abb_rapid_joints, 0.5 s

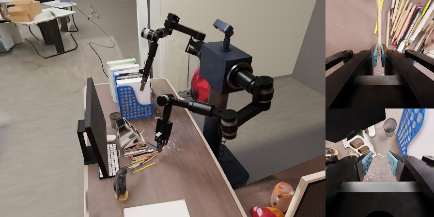R joints 21 68 -73 94 88 77, 514 -146 348, 33 7 -94, -38 -90 -20, 36. L joints 11 77 -67 116 -83 98, 508 178 70, 25 16 -95, 44 -90 -3, 8. Camera 868 1242 1154, -28 -78 -56, -94 34 0
T_ROB_R: MoveAbsJ [21.1,68.0,-73.5,93.8,88.1,76.5], vmax, fine, tool0;
T_ROB_R: g_MoveTo 35.7;
T_ROB_L: MoveAbsJ [10.8,77.2,-66.9,116.3,-82.9,97.7], vmax, fine, tool0;
T_ROB_L: g_MoveTo 7.6;

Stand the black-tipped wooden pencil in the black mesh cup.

T_ROB_R: MoveAbsJ [21.2,67.0,-74.7,93.7,87.8,76.9], vmax, fine, tool0;
T_ROB_R: g_MoveTo 37.9;
T_ROB_L: MoveAbsJ [7.6,88.9,-76.5,133.4,-79.0,106.4], vmax, fine, tool0;
T_ROB_L: g_MoveTo 3.1;
